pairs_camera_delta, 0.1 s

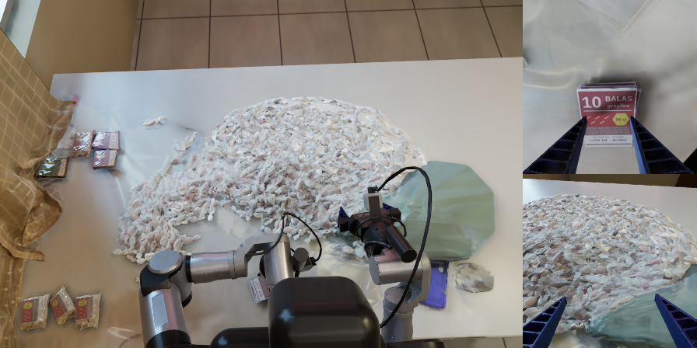R 281 89 1177, -13 -48 87, 98 -17 5, 103. L 33 329 1235, 2 43 90, 33 85 -41, 53. Camera 1291, -1 -43 -90

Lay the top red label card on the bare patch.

L: position x=-1 y=+1 z=+3 rotation rx=+0.1 ry=-0.2 rz=+0.1 grip=-1
